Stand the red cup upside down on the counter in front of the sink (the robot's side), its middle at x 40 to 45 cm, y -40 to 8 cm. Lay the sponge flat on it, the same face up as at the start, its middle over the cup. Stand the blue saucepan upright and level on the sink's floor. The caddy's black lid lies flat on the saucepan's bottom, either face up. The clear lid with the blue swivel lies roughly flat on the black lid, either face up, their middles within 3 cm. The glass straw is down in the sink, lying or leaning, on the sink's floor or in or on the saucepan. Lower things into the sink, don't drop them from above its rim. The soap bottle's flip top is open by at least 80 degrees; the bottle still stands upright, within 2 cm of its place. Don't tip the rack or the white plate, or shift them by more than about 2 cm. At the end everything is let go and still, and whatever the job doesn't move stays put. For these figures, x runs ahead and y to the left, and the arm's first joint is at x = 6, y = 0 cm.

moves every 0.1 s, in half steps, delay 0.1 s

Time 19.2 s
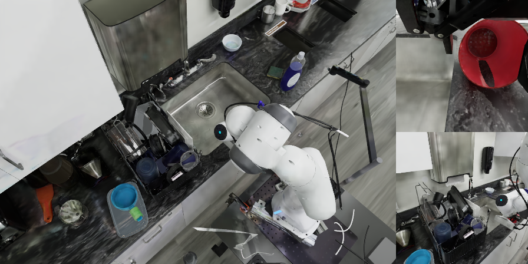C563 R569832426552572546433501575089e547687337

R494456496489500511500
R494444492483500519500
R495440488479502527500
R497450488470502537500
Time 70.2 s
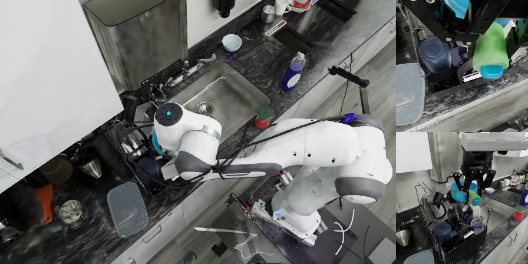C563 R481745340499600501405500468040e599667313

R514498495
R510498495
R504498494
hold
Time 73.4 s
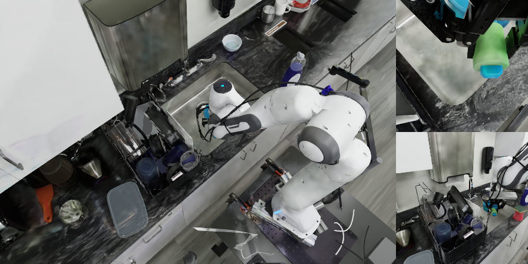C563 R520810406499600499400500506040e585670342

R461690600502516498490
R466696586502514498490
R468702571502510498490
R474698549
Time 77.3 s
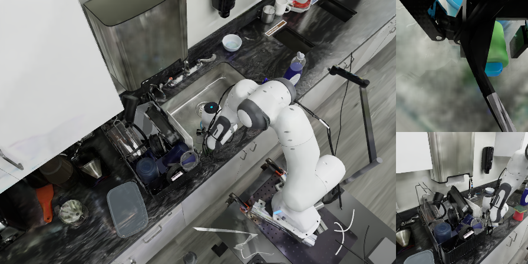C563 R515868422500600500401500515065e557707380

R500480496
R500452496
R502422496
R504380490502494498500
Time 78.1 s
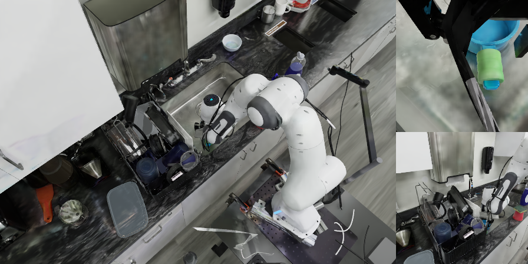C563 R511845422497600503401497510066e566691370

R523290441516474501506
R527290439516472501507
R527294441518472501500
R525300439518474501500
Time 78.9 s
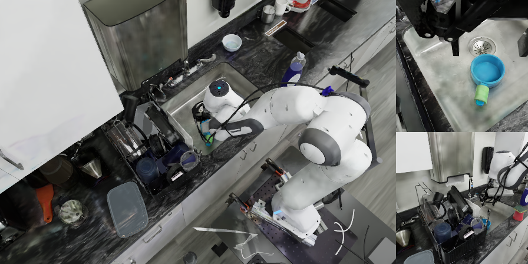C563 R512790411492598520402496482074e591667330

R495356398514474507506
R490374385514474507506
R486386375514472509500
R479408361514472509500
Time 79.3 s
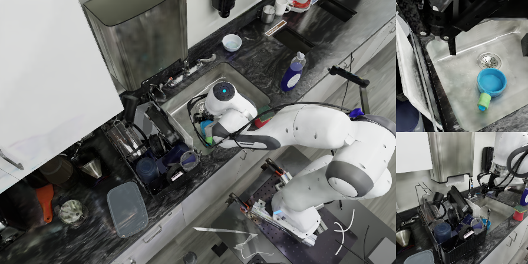C563 R509771398488596527405497469080e604667312

R477426351514472509500
R472452334514472509500
R467470322514474509500
R463486312513476511500
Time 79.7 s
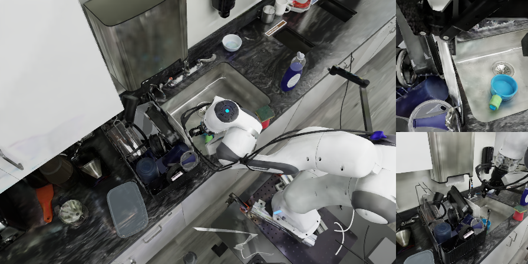C563 R504763377482593533411499455080e615671300

R459496308511476511500
R457502314511476511500
R453506321511476511500
R451512349509480510500
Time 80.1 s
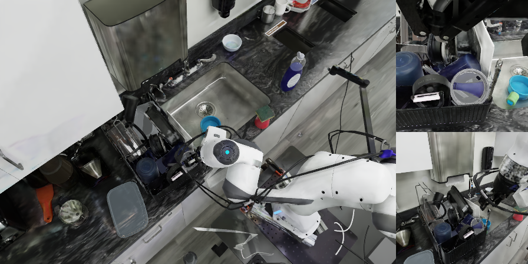C563 R498764351476589538417502444080e623675294

R450516373507482510500
R458514412504488510500
R463510436500490510500
R470504460498494508500
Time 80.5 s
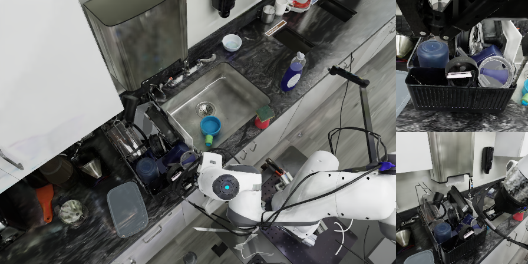C563 R493767336472587541422504438080e624676292

R475498475496496508500
R479494481496498506500
R481490483496498506500
R481488483496498506500
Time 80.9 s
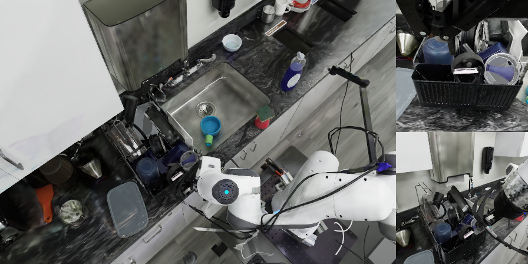C563 R493768335471587540422503437080e623676292

R481488485496498508500
R485490485498498506500
R489494487
R495498490
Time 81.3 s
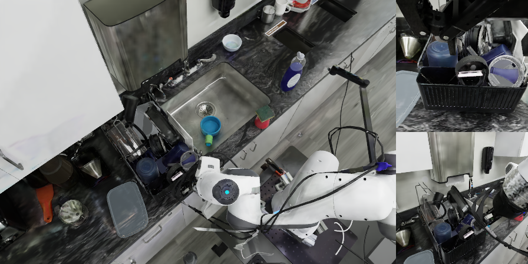C563 R491767334469586539423501437080e623676292

R498500494
hold
hold
hold
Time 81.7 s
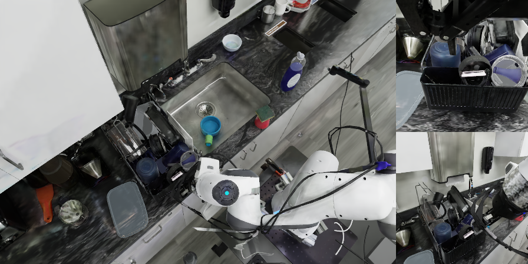C563 R490767333468586539423500436080e623675292

hold
R500504502502500502500
R498508504
R494522508508500508500
R491534514515500511500
R489550521521500515500
R487558529527502517500
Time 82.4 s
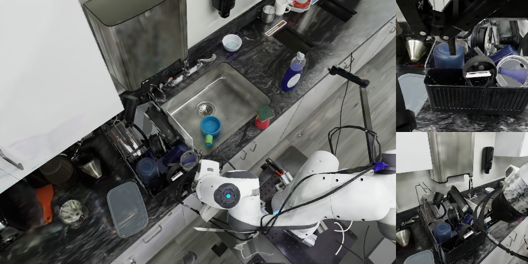C563 R488770332463583541423498436080e620676290

R484562535529502519500
R484564537531502520500
R484560539533504522500
R486554543535504522500
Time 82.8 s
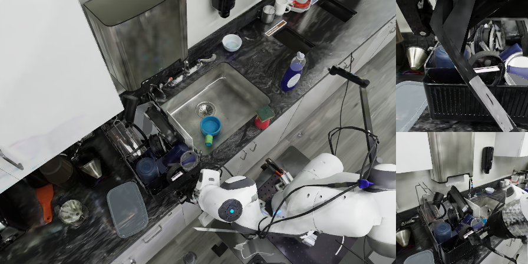C563 R484780333455575549424497435080e613680280

R486544547537504524500
R485536551539504524500
R483534559533504518500
R479532565527504511500
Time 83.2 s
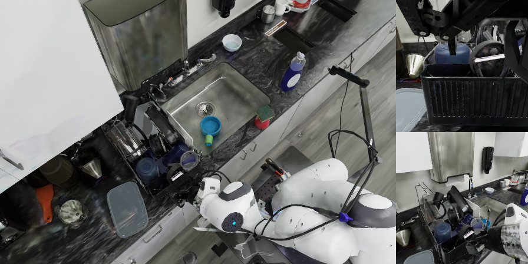C563 R482789335449564557424497436080e603690267

R473528567520502507500
R467528564514502505500
R467522552512502503500
R470516541510502500500
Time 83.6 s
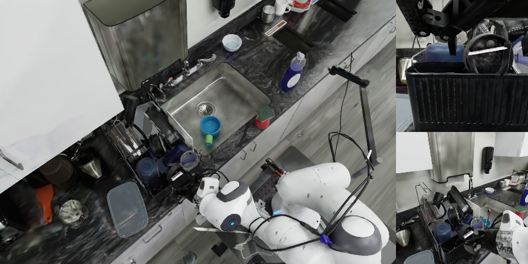C563 R479793343448560561423498436080e595698259

R477510527508500500460
R483504519508500502460
R487502515508500502460
R491502516508500502460
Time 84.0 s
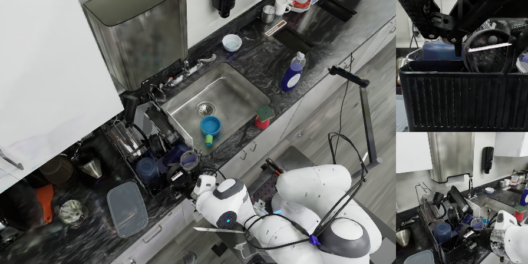C563 R478794344448560561423498437058e591700258

R491502514508500500460
R489502511508498500460
R484500507506498502462
R482500503506498502468
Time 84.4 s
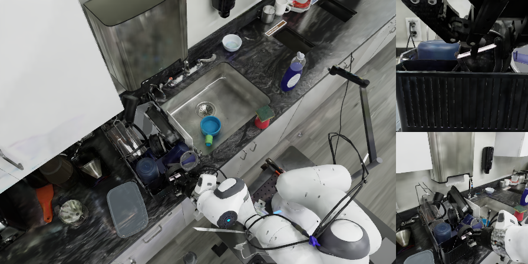C563 R479794346449559563422500437032e591700258

R482492501504498502469
R482486501504498502470
R484464499504498502470
R484442497
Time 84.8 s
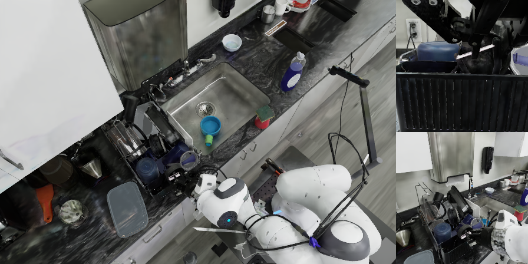C563 R479793347449558563422500437027e592700258

R486414493502498502474
R492398492502498498479
R504404494500500494485
R512418497500502492490
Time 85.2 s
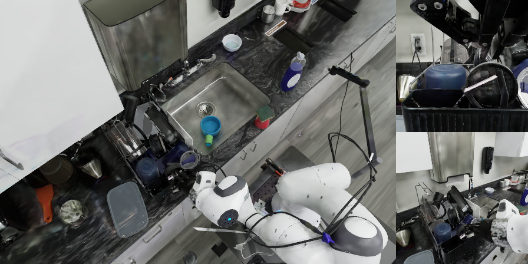C563 R475778345445555563423497436003e598696260

R516448501498502490500
R516468505500502490500
R516488509500502490500
R513500511500502490500
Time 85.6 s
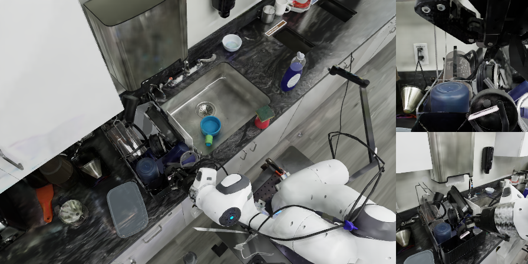C563 R475770344445556562424496436000e605692264

R513506511502502490500
R513508511502502490500
R513508511502502490500
R511506511502502492500
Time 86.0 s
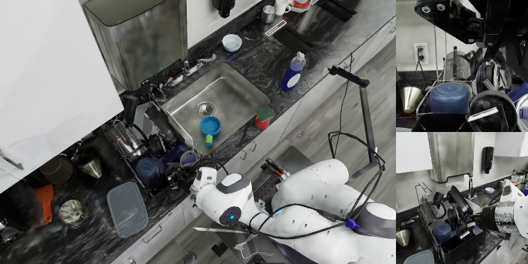C563 R476770344446556562423498436000e606691265

R510506508500502492500
R506504504
R504502502
hold
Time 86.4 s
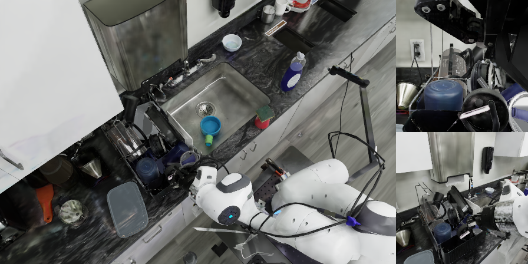C563 R477771345448558563423500436000e606690266

hold
hold
hold
hold
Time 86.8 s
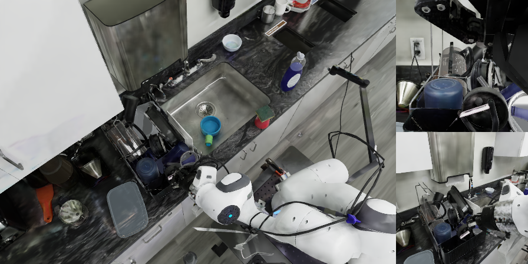C563 R477771345448558563423500436000e606689267

R500498498498500500514
R502500496496500498505
R504500490490502494515
R507504484483502487507
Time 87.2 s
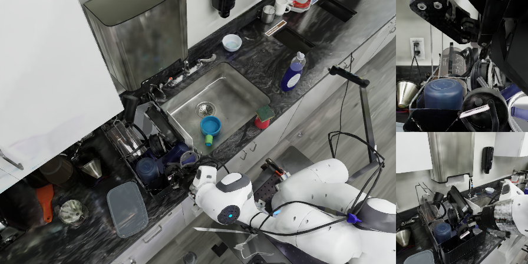C563 R478770345449559563423500437008e608687269

R509506474473504481533
R512512465463504474523
R514518457455504470540
R514524451450504465538
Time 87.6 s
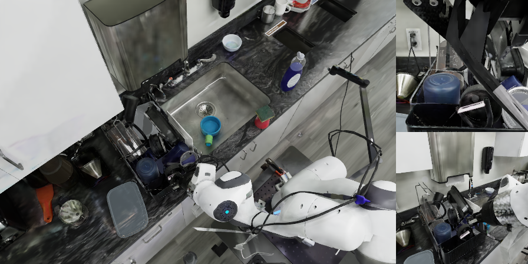C563 R480768343457570557421501439036e610680279

R512526453452504468540
R510524452453504470537
R506520460463504476534
R504516466471502483524
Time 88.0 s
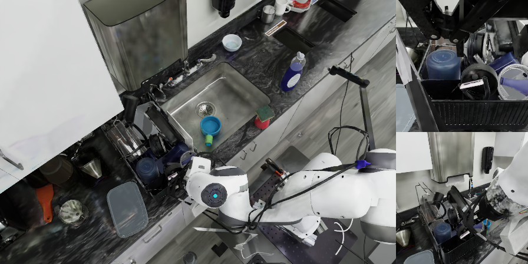C563 R482770338470586542419501441074e611672293

R501512476483502489515
R501510482488500493506
R501508486492500498500
R503506488492500500500
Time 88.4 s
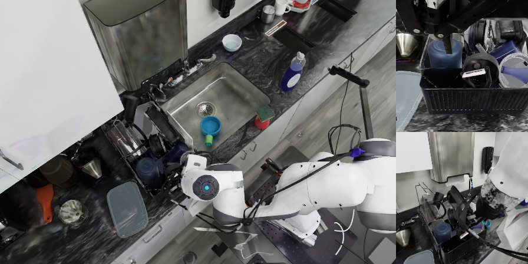C563 R482771336474589538419502441089e609670298

R503504488494502500500
R502502492
R502502496
hold
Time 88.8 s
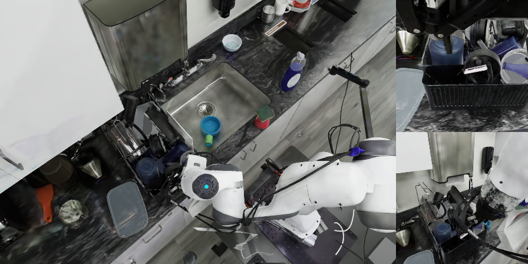C563 R482772335475590536419500442089e609670298

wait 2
R498504502
R496508504504502502500
R492520510510506504500
R487532515516510505500
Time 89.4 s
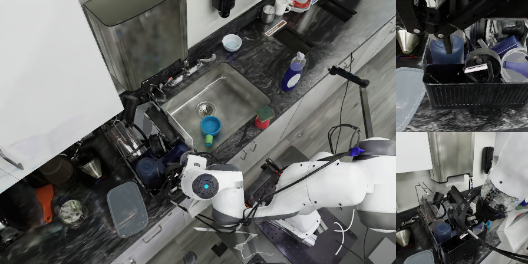C563 R482772334475590536419500442089e607671297

R479546527522516509500
R470554533525518513500
R464560534527518515500
R462562532527518515500
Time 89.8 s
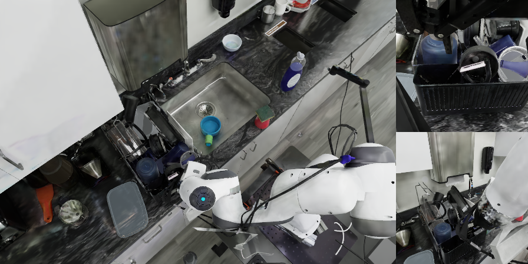C563 R481779338477585548414505449089e601672293

R460558530527518515500
R459554526525518515500
R461546526523514515500
R463538526521510515500
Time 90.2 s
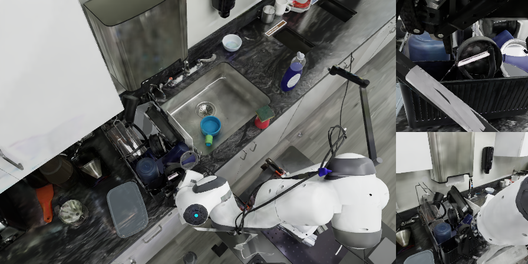C563 R479789341480578559409508459089e590675288

R469534528517504513500
R470532531513500511500
R472532531509498510500
R473532529508498508500
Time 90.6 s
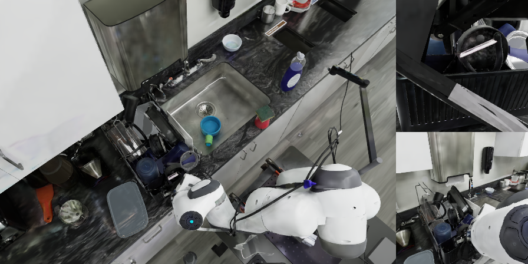C563 R477795344480574564408508463089e583679284

R475528525506496508500
R475524521506496508500
R475514513506496508500
R476508507506496508500
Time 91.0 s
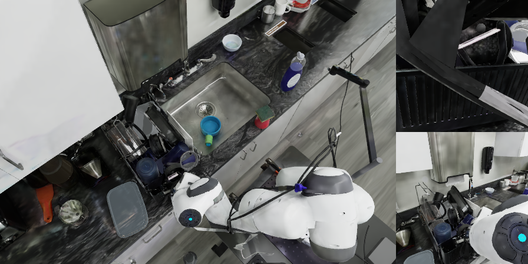C563 R477798347481574565407508463089e580681282

R476502503504494508500
R476500501504494508500
R478500503504494508500e491516482
R478500503504494508500e491516482
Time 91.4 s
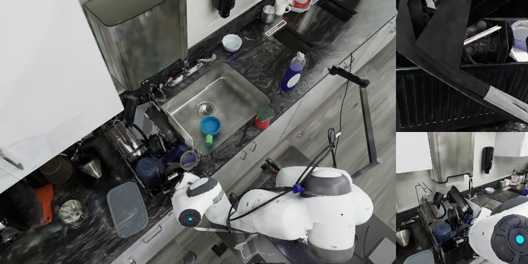C563 R476798347480574565407507463089e579681281

R482502503504496506500
R490502504504498504500
R494500502
hold
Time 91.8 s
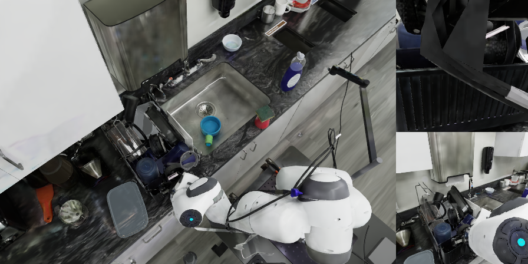C563 R474799348477572565408506461089e578683280

hold
hold
hold
hold
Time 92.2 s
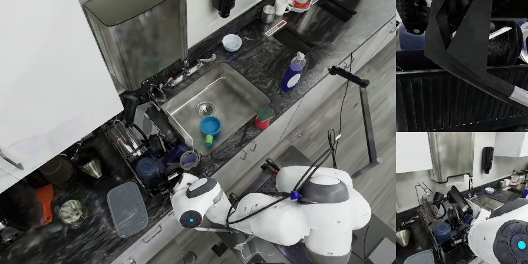C563 R473799348477571566408506461089e578683279

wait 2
R502502500498500500460
R502502500498500500460
R502502500498500500460
R502502500498500500460
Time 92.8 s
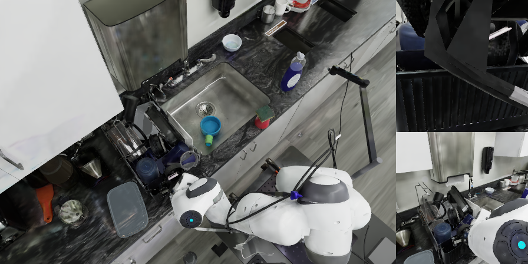C563 R473799348477571566408506461066e578683279

R502502500498500500460
R502502500498500500460
R502502500498500500460
R502502500498500500460
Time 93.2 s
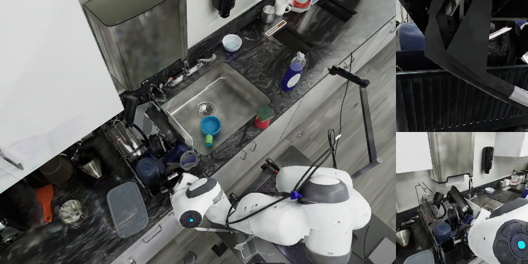C563 R473799348477571566408506461064e578683279

hold
hold
hold
hold
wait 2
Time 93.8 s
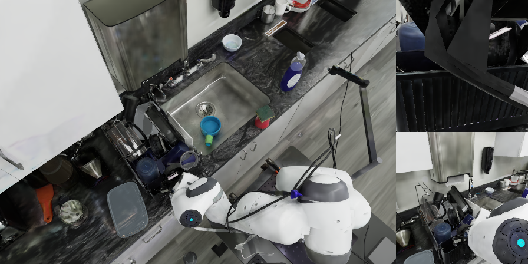C563 R473798348477572565408505461064e578683280

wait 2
R502494498
R502486498
R504466498
R504444498
R506420496502494498490
R510406495504488496490
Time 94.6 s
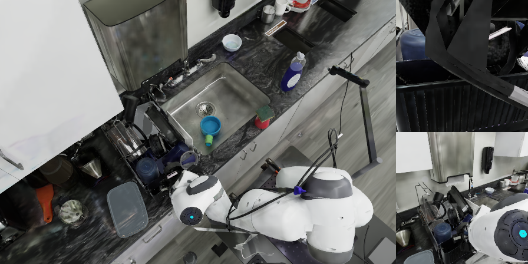C563 R472793349474572564408502461064e582680281

R514402495504482494490
R520404495502478492490
R522416495502480492490
R522428495504482492490
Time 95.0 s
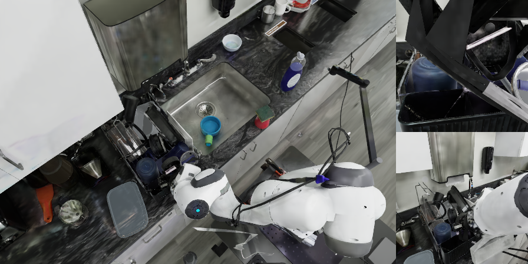C563 R472778349468572561412502452064e591676285

R520450495504486494490
R518462497506490494490
R516476497504494494490
R514484497504498494490
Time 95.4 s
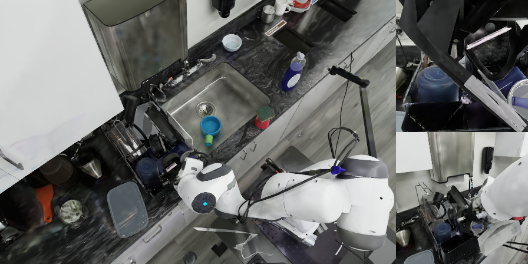C563 R473773348465573559416503446064e597674288

R512488499504500496490
R512490497504500496490
R512490497504500496490
R512490497504500496490
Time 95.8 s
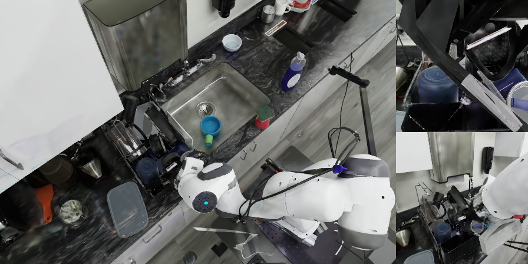C563 R473773348464573559416503445064e598674288

R512490499
R510492500
R508492502
R506494502
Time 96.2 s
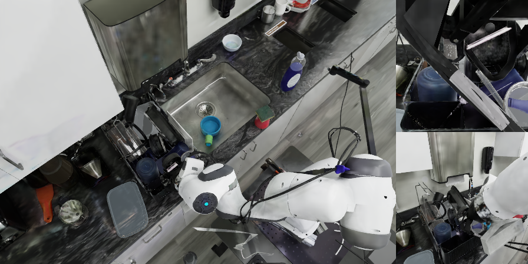C563 R474772348465573559416505445064e599674288

R504496502
R502500502
hold
hold
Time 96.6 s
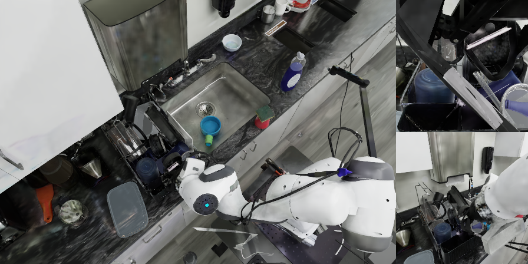C563 R475771348466572560416505446064e600674287

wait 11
R500496504
R502492510496502500490
R511480525492506500490
R518468535488506499490
R531452552480510497490
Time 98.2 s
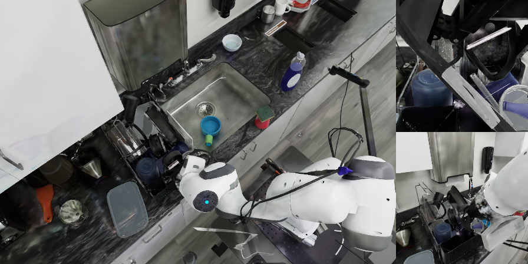C563 R476769351467573559415503448064e602674289

R543444562474512495490
R554442579466516494490
R560444591462520492490
R561456597458522492490
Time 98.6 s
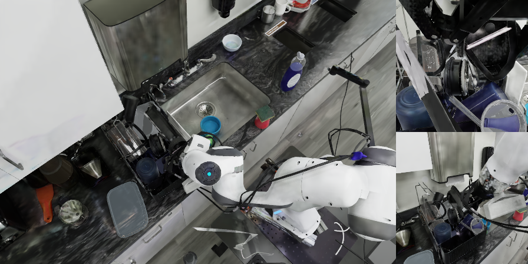C563 R483760364472581551410497456064e607671295

R557468599454522492490
R553492595452522492490
R547512592450522492490
R542536590450522492490
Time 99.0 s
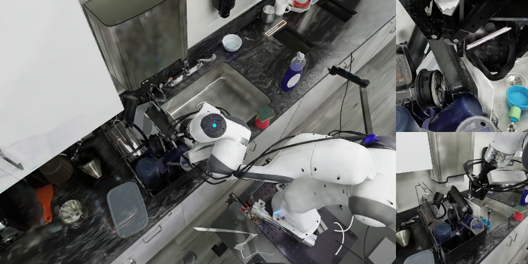C563 R493755381479591536405490469064e608669303

R538552590448522491490
R534568592448524491490
R531578594448524491490
R529590596450524492490
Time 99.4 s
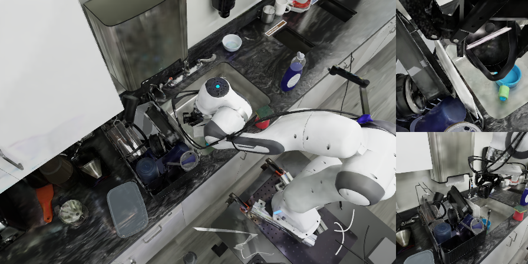C563 R500762394484598515402486484064e602667315

R527600595450524492490
R527612593448524491490
R526620591448526491490
R524630591448526491490
